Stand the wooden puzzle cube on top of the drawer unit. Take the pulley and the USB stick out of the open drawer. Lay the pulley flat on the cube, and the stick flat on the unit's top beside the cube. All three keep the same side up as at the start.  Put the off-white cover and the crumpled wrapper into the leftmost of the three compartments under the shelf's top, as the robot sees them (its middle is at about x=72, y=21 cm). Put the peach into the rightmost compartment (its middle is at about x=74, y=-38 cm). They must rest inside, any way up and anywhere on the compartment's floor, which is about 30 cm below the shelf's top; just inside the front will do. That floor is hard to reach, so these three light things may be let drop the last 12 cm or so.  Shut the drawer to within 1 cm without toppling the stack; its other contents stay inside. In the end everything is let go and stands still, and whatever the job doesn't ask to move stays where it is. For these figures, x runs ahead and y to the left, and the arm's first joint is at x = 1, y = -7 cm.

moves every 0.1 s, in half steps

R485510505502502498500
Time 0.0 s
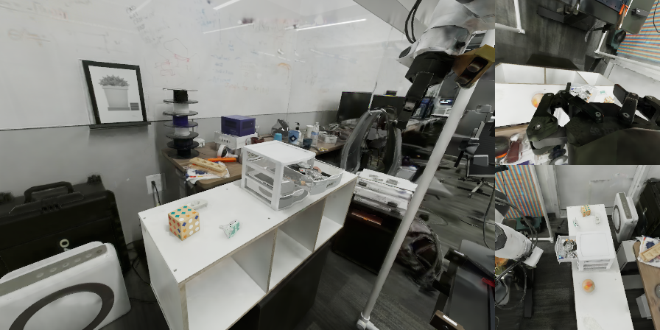C522 R596521375471594481441467427088e651419280

R470520513503504493500
R434542527507510486500
R404560537510514479500
R377576547512518473500
R368586551512520471500
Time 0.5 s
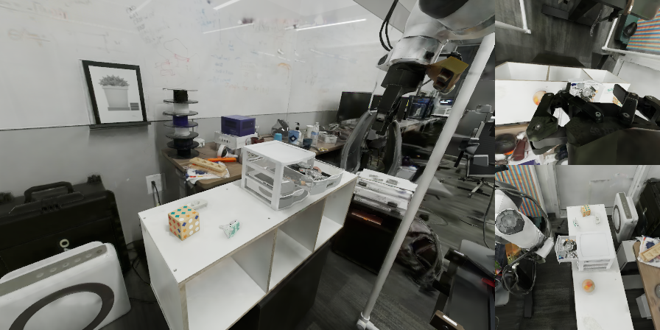C522 R582529379478597488433476430088e644419286

R366586560514520468500
R367586568514520468500
R378578569512520471500
R388572567512518473500
R412554558509514477500
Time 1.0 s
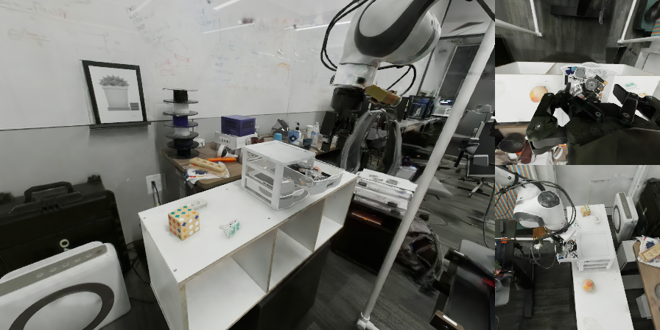C522 R560544386494600497423494437088e625423300

R435540549509512484500
R461520537506508490500
R480506529505506493500
R492496520503502495500
R495494513
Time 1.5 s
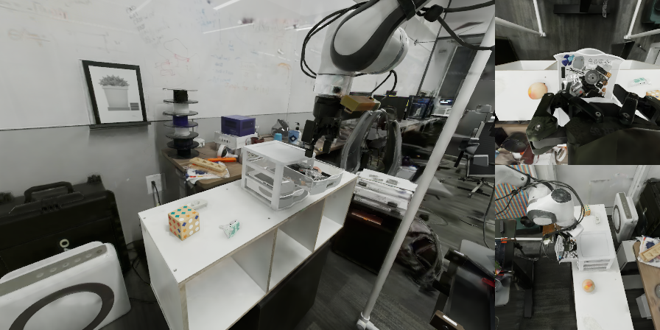C522 R554548391499600499421499439088e617426306

R498494509
R500496508
R499498506
hold
hold
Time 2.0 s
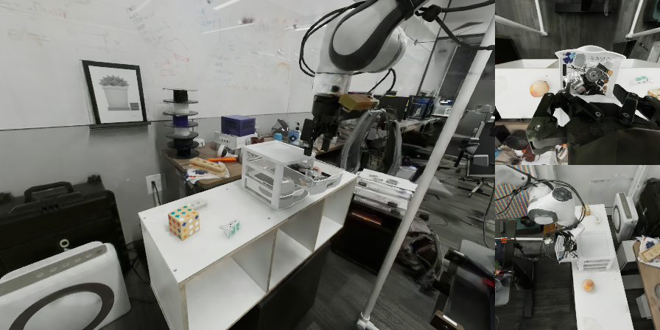C522 R553548392500600500421500439088e617427306

hold
hold
hold
hold
hold
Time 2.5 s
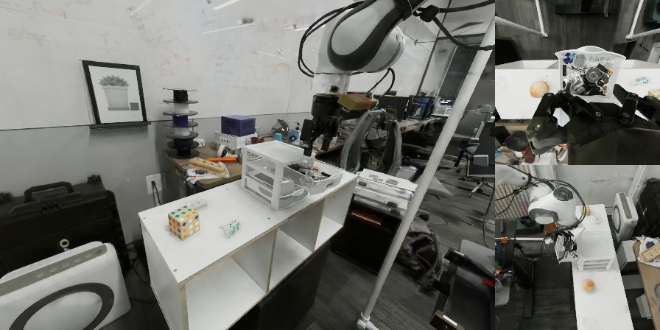C522 R553548392501600500420500439088e616427307

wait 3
R506510490
R513522483500502500500
R523548466
R533568454500504502500
R531576456
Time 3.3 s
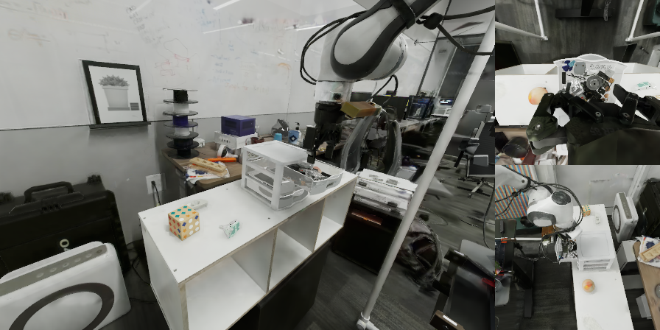C522 R556554388502600498420501440088e616427307

R526576462503504503500
R520564469505502505500
R515554474505502505500
R518534469503502505500
R521518467503502505500
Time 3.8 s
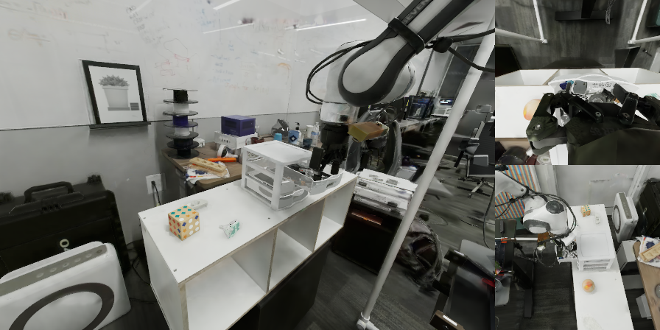C522 R561564382503600498420501440088e615427307

R523508462503502505500
R526500458503502505500
R529494453503502505500
R532490450506500507500
R531488454506500507500
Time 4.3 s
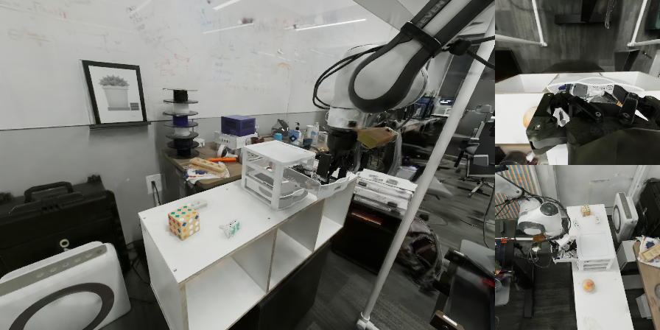C522 R565566377503600498419501441088e617426305

R529488455506500507500
R521488467505500505500
R515490474505500505500
R502476491505500505500
R494466501503500505500
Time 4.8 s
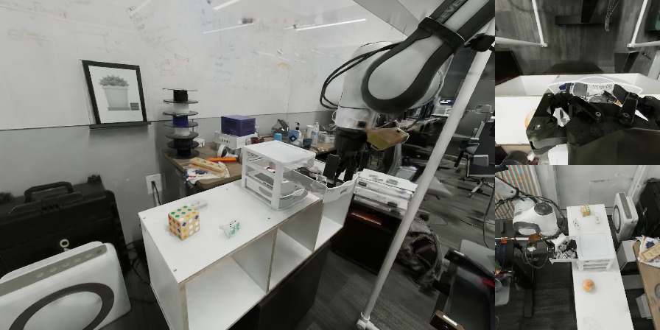C522 R567565374502600499420501441088e621424303

R479436507
R467410509
R426414500503498505500
R389432489505494505500
R361460475505492505500
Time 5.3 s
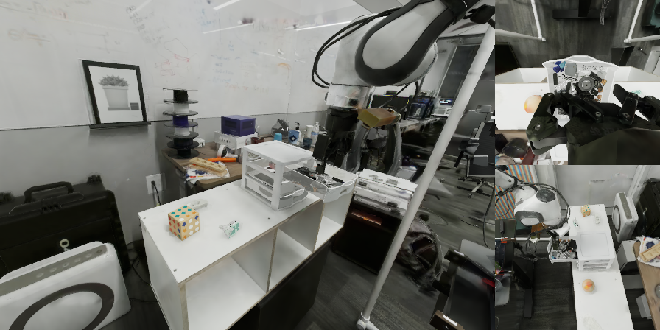C522 R555553376499600501420500439088e621423300

R348484470505490505500
R343500473505490505500
R342510481503490503500
R342518487503490503500
R340524490503490503500
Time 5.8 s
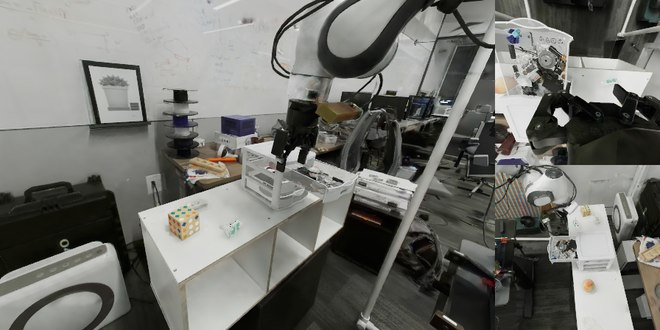C522 R526551369496600505425500433088e610427301

R340534490503490505500
R340544488503492505500
R342556489505492505500
R343564491505490505500
R343572493505490505500
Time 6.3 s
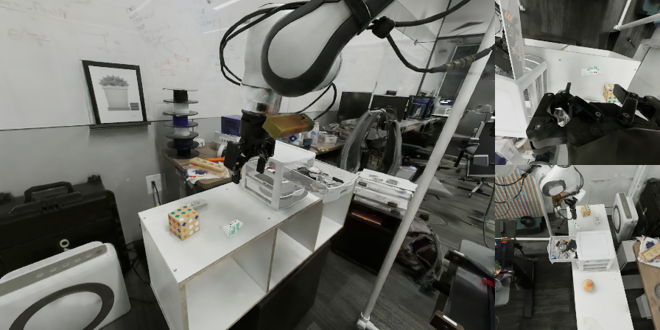C522 R502557365494600507430500429088e596436305

R341578496506490507500
R341580496506492509500
R339582496506492509500
R350576498504492509500
R361570500504492509500
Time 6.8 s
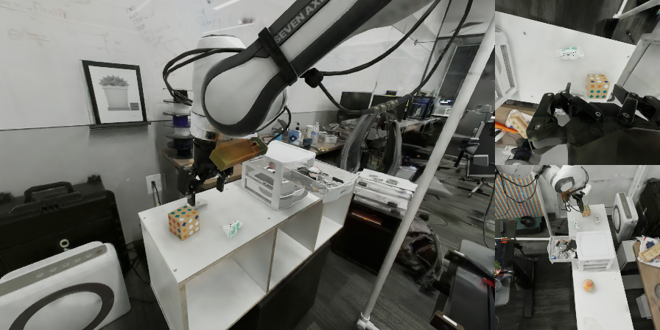C522 R474571361490599510435501424088e578455307

R391556505504494507500
R416540510501498506500
R447524511
R468510513
R482502512
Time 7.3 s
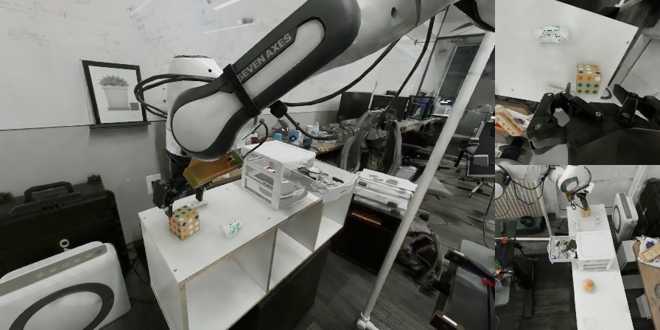C522 R462578360488599512437501422088e571467308

R490500508
R493500508
R497502507
R499504504
R498504502
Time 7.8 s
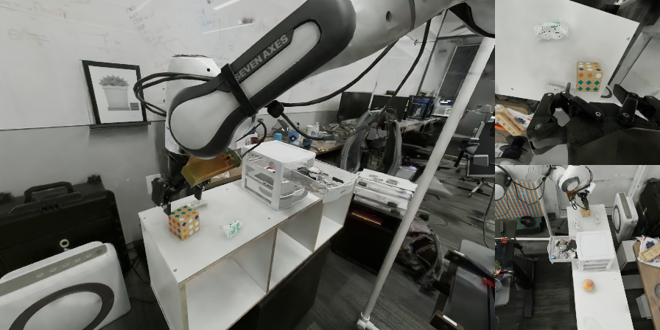C522 R461577362487598511436501423088e571468309

hold
hold
hold
hold
hold
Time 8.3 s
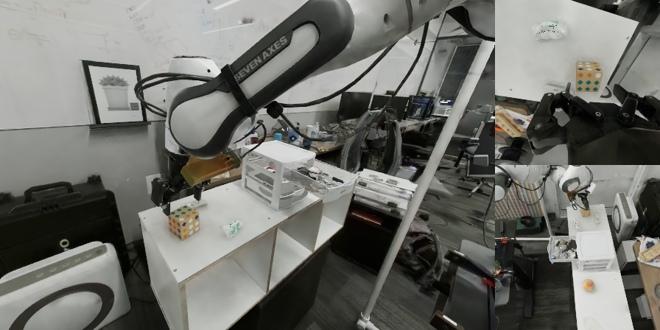C522 R461578362487599511436500423088e570469309

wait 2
R502514502
R501528504
R499548506500498500494
R496562509500498500494
R490560512502498502495
R486552513
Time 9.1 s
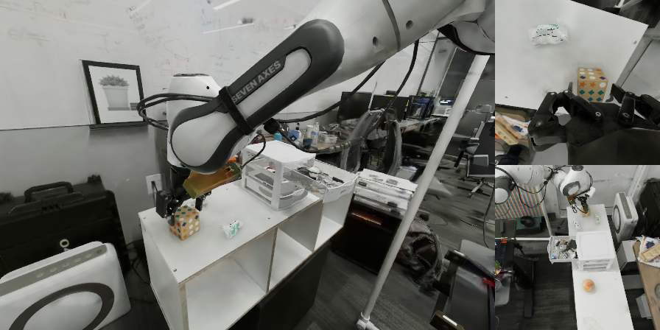C522 R462585361489599510436501423082e569473310

R483540514
R483530514503498505500
R483518514503498505500
R484510512503498505500
R486504511503498505460
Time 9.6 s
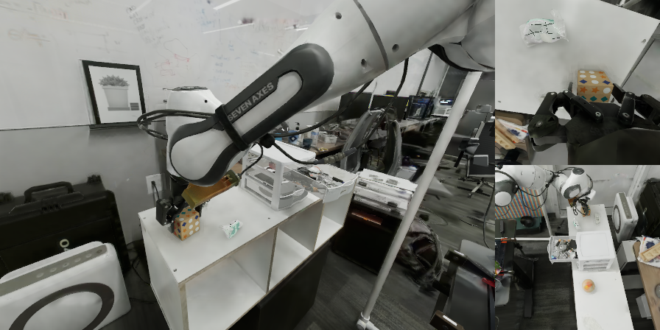C522 R461591362489599510436501423081e568478311

R488502509503498505460
R490500508503498505460
R493502508503498503460
R497502505500498502460
R499504504500498502460
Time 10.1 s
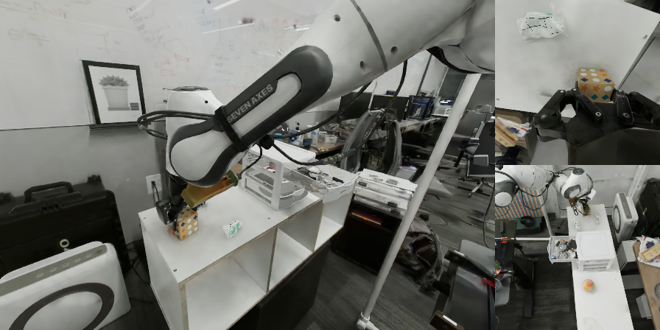C522 R460591363487599511437500423059e568478311

R501504504500500502460
R500504502500500500460
hold
R502504500
R502504500
R502504500
R505486497
R507468494
R519438504
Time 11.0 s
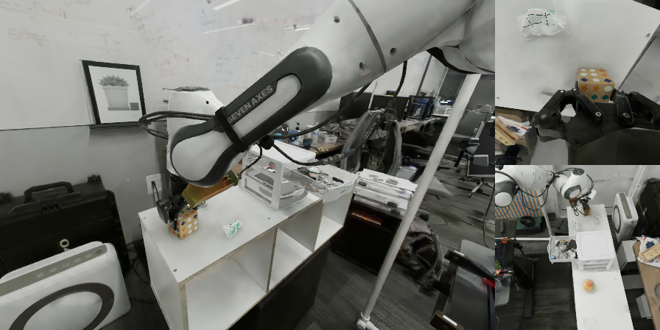C522 R460590364487598511437500422059e568478311

R533410509500504500490
R557382528498508498490
R585368543498512498490
R608362552495514497490
R620364554495514495490
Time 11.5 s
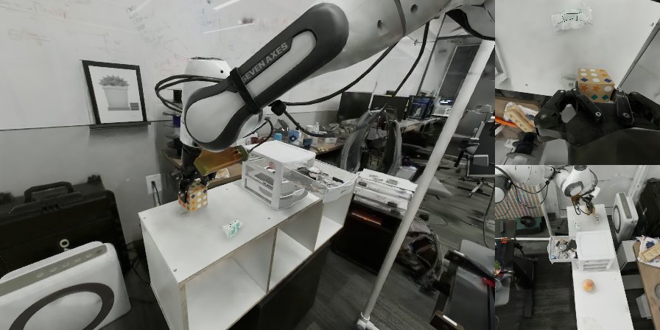C522 R464576374485598514433501426059e572469312

R625368549493514495490
R624370543493514495490
R623376539493512495490
R623380539493512495490
R626390542493514495490
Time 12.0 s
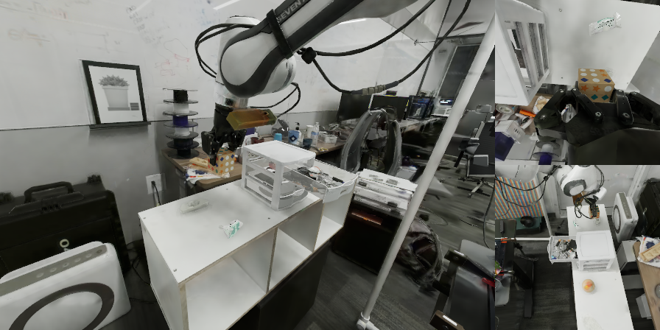C522 R484554392487598516426501433059e584452315

R629402548493514495490
R632420553493514497490
R633434557493514497490
R636454561493514497490
R634468561493514497490
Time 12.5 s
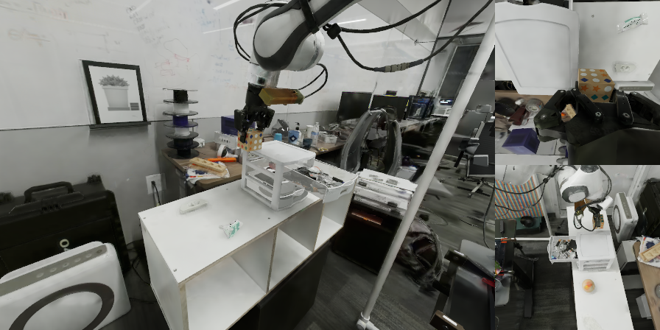C522 R506543411490598517420502441059e593445317

R632480563494512499490
R628486562494512499490
R616486555494512499490
R603486549494510501490
R576484529494508501490
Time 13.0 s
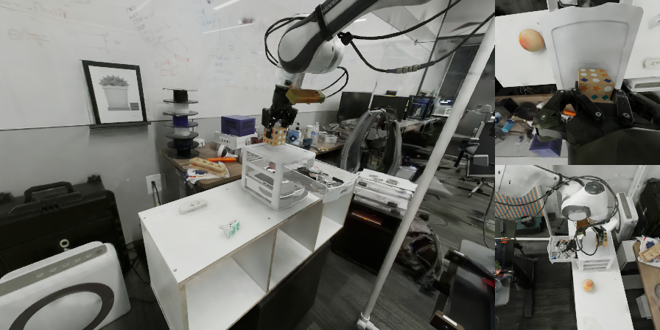C522 R528543428492598517415502447059e599444323

R554484511494504501490
R527484492
R510484481
R503484475
R503484475
R503484475
R503484475
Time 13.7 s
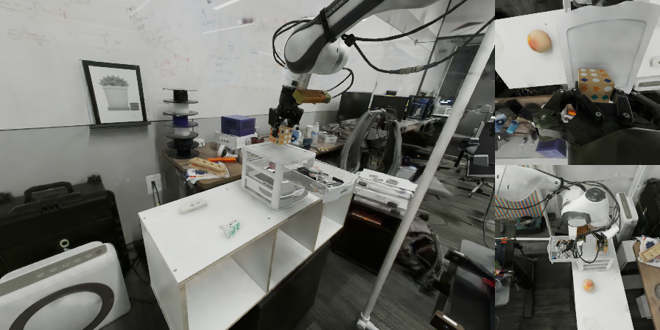C522 R533543431492598516414501449058e601444324

R503484475
R502486479
R502490483
R504496489
R505502493
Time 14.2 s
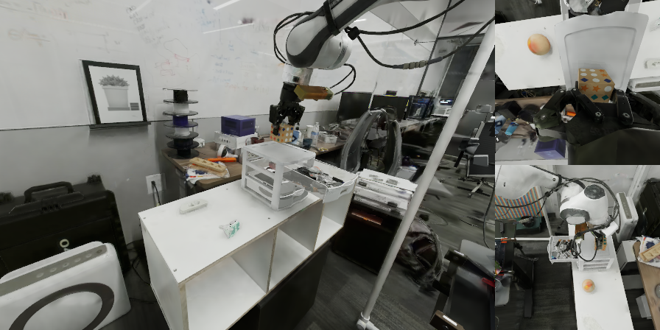C522 R533541429491599515414500448058e602442323

R503504497
hold
R499502504
R497500505
R497500505
R497500505
R497500505
R497500505
R497500505
R497500505
R497500505
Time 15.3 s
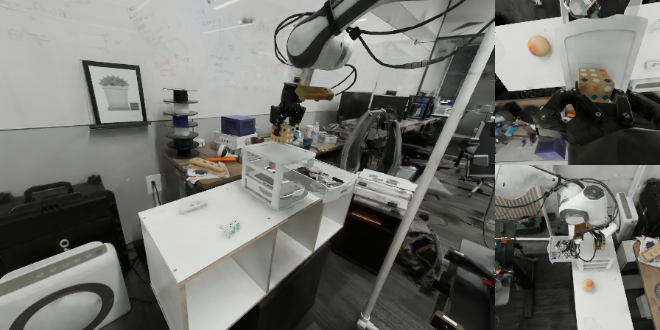C522 R534541428491599514414500448058e602442323

R497500505
R499500504
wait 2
R498512502
R498524502
R498532502
R500538502
R500538502
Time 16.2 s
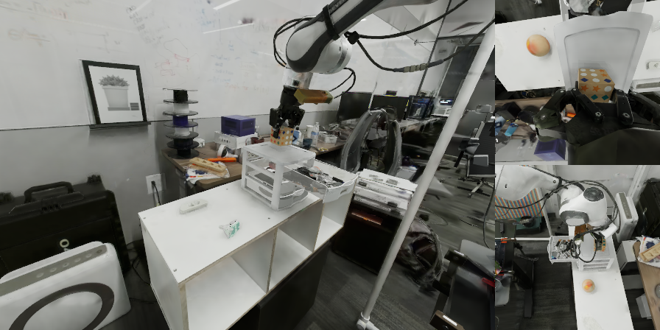C522 R533544428492599515414500448058e602443323

R500534500
R500524500
R500516498
R500510498500502502524
R500508498500502502524
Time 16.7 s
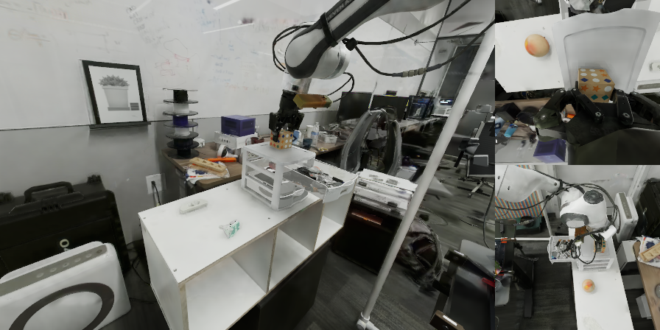C522 R533547429492599515414501448058e601444324

R500508498498502500524
R501508496498502500517
R501508496498500500508
R501508496
R500506498
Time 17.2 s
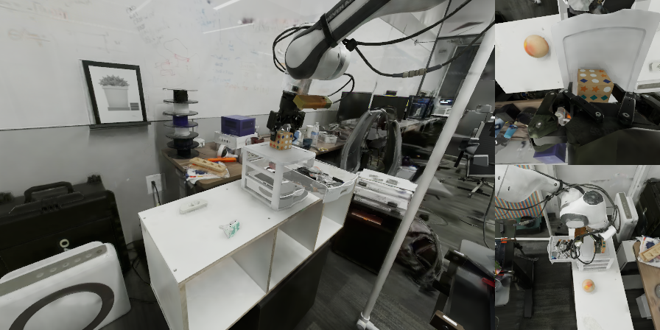C522 R533547428491599515414500449083e601444324

hold
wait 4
R500482502
R500464502
R508436490500502500500
R517412474498502498500
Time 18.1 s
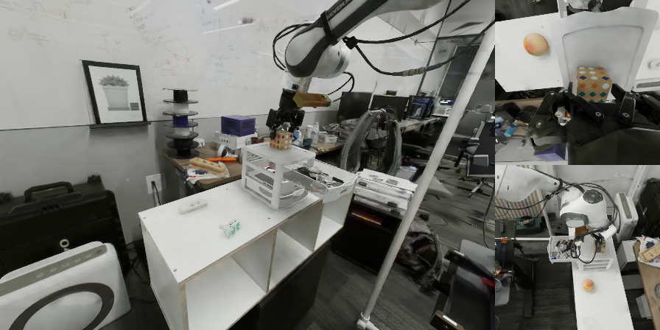C522 R533545429490598516414500449083e602443323

R544428431493506495500
R570454389488510490500
R587486356485512489496
R598508340485514487500
R597516334485514487477
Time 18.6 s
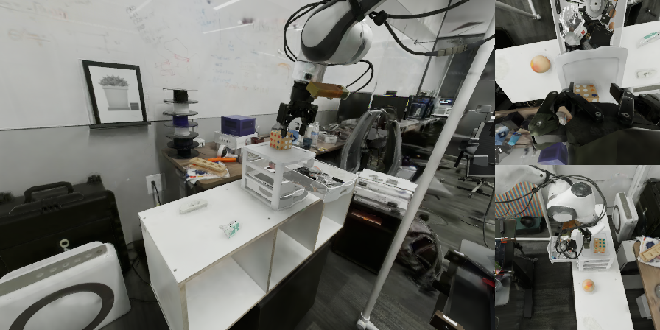C522 R541540412493599509412498453077e609433314

R591520335487514488481
R583524343487514488464
R578528348490514490475
R565544375494512491478
R554560402497508495488
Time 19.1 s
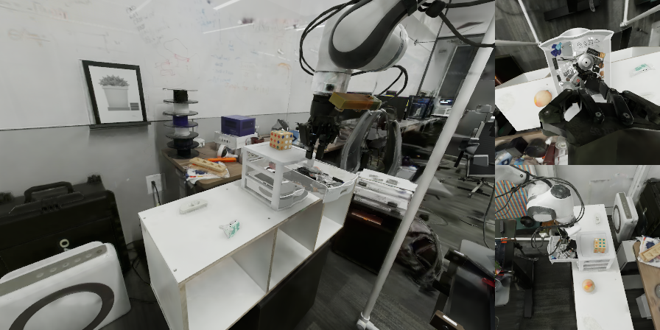C522 R551548387499600499409499459036e617426305

R540572438501506496495
R529580465
R517566482
R508554492
R501540496
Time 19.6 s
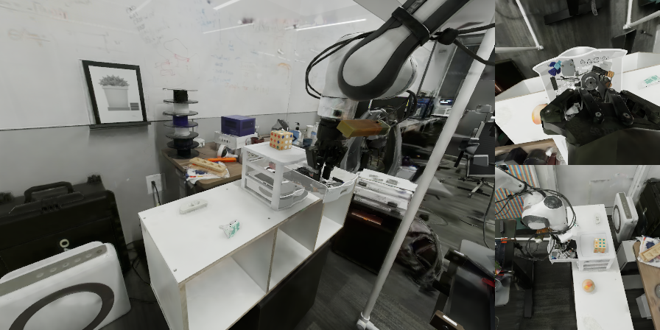C522 R556562381500600500409500459034e615427305

R500532498
R497518497
R497510495
R497502495
R497498495
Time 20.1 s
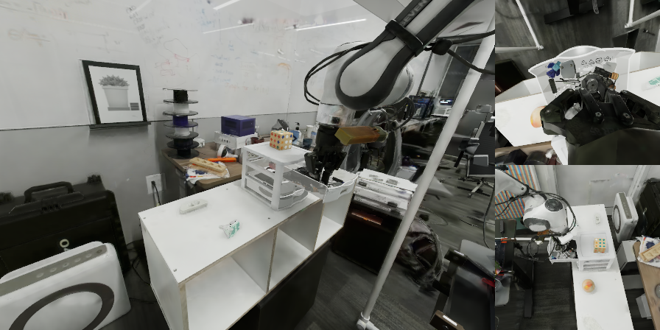C522 R556565381500600500408500460034e613428307

R497498495
R497498495
R497498495
R499498494
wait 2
R504500499
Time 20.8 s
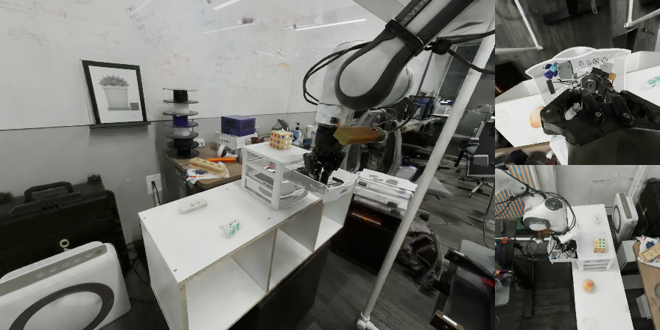C522 R555565381500600500408500461034e613428306

R504498501
R504498501
R504498501
R504498499
hold
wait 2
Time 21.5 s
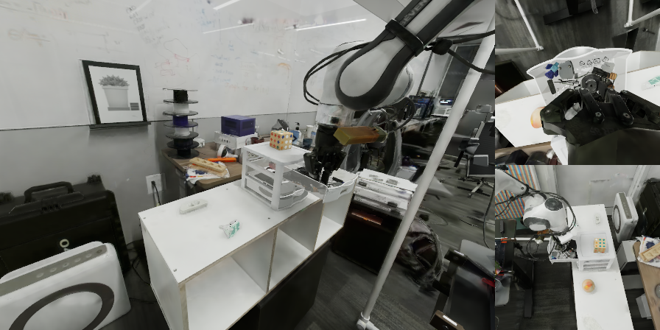C522 R555565381500600500408500461034e613428306

R502500498498500500466
R502498498498500500466
R502500498498500500469
R502500498498498500477
R502500498498498500477
R502500498498498500477
hold
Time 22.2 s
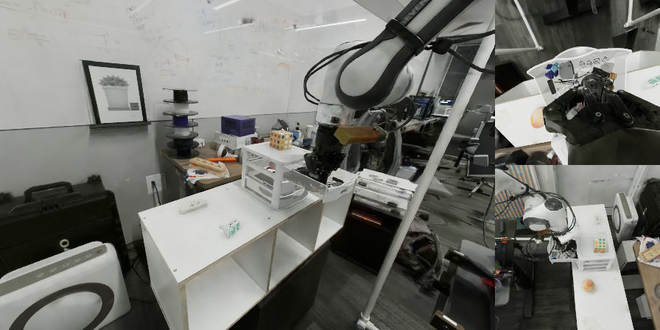C522 R555565381500600500408500461024e613428306

hold
hold
hold
R503488497
R505476495
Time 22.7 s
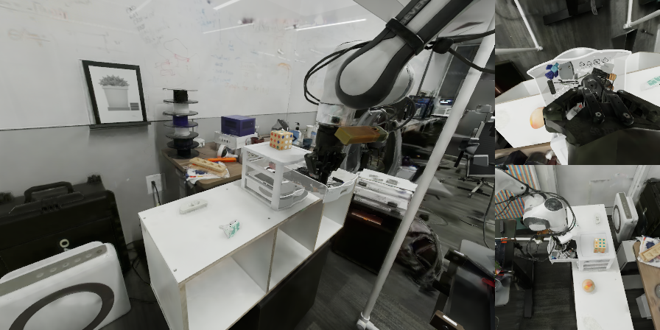C522 R556565380500600499408500460024e614427306

R505454497
R504434499
R497406515
R492384530504502499490
R477380564505504497490
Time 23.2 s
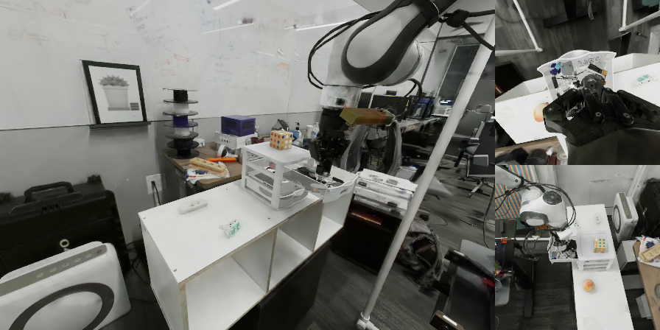C522 R555552380499600497408498460024e619425303

R465386592505508497490
R454406616505510495490
R445428633505512495490
R438452647505512493490
R429470655503514493490
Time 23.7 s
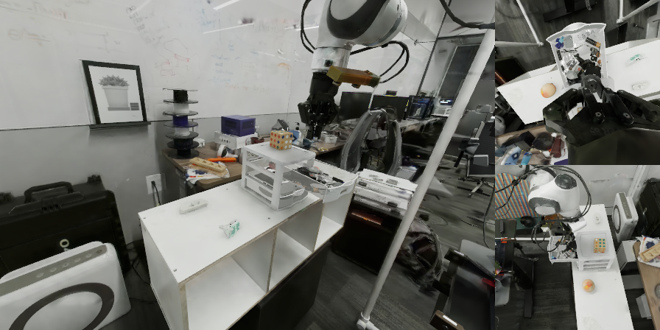C522 R549533397498600499407497464024e617427306

R424484658501514494490
R420492661501514494490
R424500651501512494490
R430504640503510495490
R443510615503508495490
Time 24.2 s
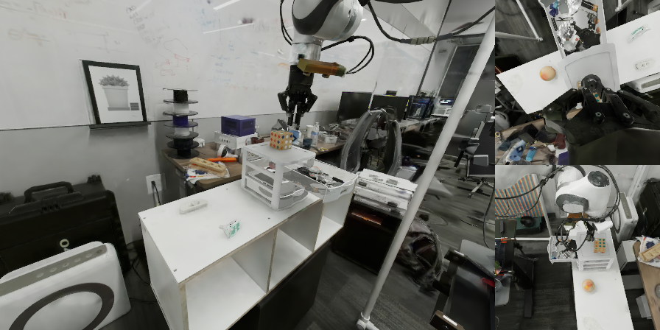C522 R539529418499600499405498470024e604438319

R454512592503506495490
R467512564503506495490
R475510546503506497490
R482508532
R487508525
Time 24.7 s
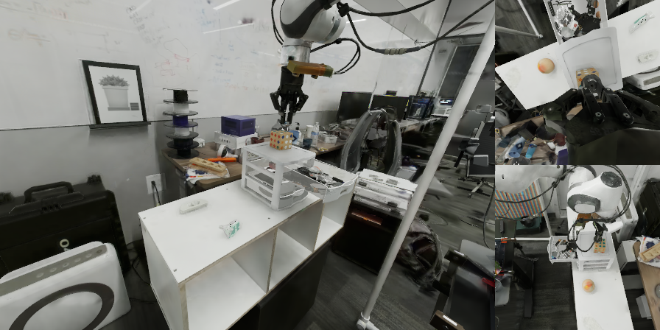C522 R535529425500600499405499470024e600446325

R491508523
R491508523502506498490
R490508521
R492506518
R492500512
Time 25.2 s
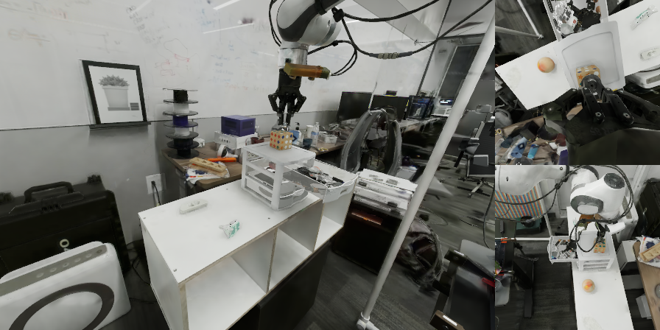C522 R534531428501600499404500472024e598449327

R497496505
R498494500
R502494498
R503496497
R503500497
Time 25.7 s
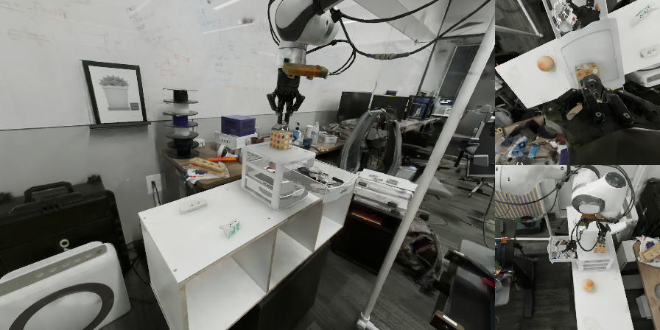C522 R533530429500600500404500473024e598450328

R503500495
R503500495
R503500495
R503500495
R503500495
R503500495
R503500495
R503500495
R503498497
R503498497
R502496500
hold
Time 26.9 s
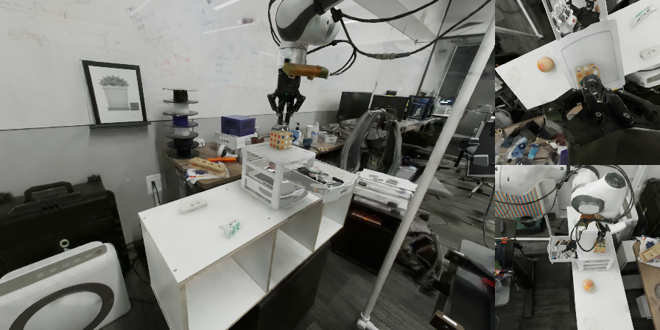C522 R533530428501600499404500473024e598449328

hold
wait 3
R496512509
R493522514
R491530516
R490536521
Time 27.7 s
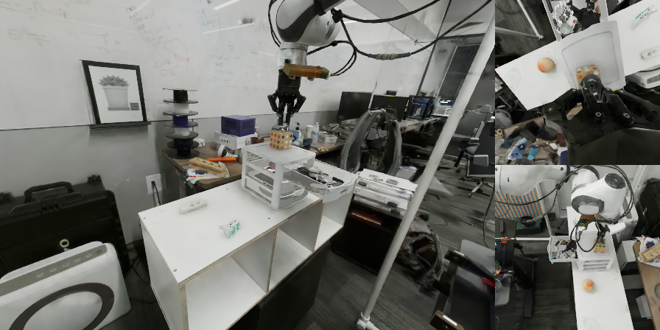C522 R534532428501600499404501473024e598449328

R490538521
R488536521
R488528519
R487518517
R489512515503498503517
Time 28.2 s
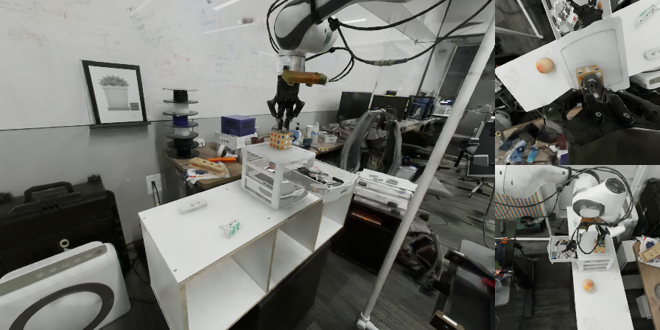C522 R534535428502600499404501473024e597451329

R489510515503498503517
R489510515503500503517
R491510514502500502510
R490510512
R492508510
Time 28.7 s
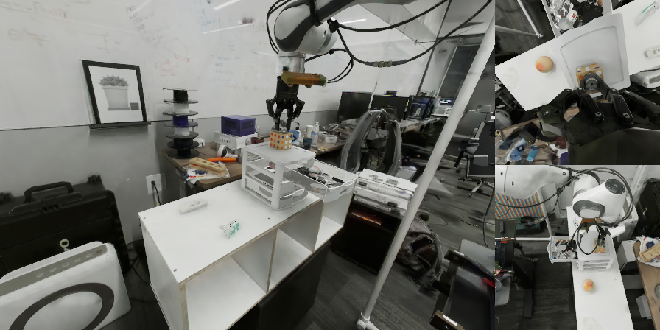C522 R533536429501600500404501473041e597451329

R492504508
R493504506
R495504505
R497502503
hold
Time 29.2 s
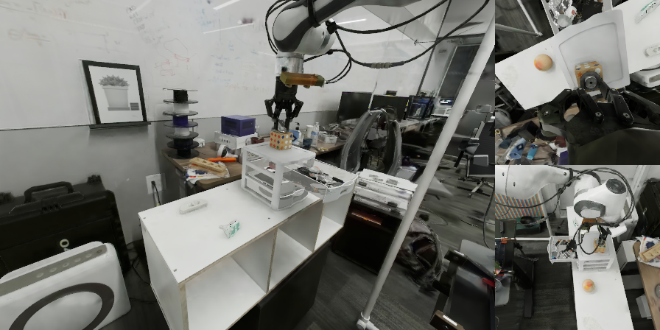C522 R532536430501600500404501473041e597452329

R500488498
R502472498
R514456481502504500500
R526442462506508501500
R549458424513516501500
